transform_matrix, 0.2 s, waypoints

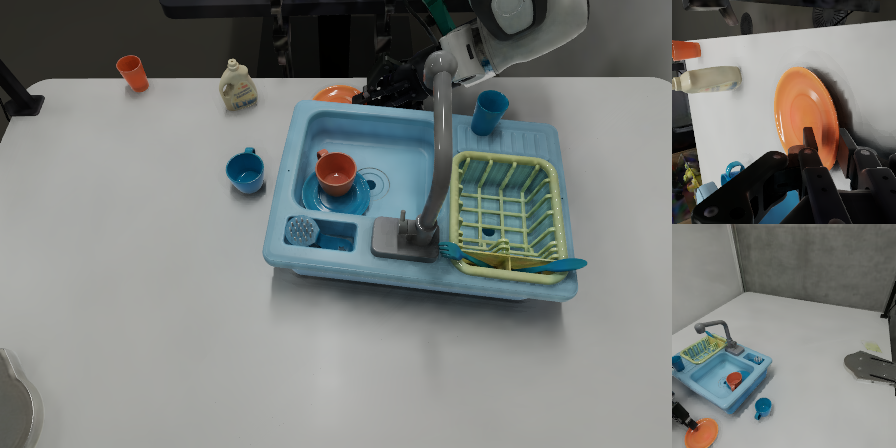R 340 34 22, -4 -82 -58, 4 58 -82, 22. Camera 867 -19 590, -46 0 -89, 1 100 0
matrix: -0.998 0.043 -0.039 0.340 0.056 0.576 -0.816 0.034 -0.012 -0.817 -0.577 0.022; gripper: 0.022

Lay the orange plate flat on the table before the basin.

matrix: -0.997 0.066 -0.051 0.339 0.079 0.576 -0.814 0.060 -0.024 -0.815 -0.579 0.038
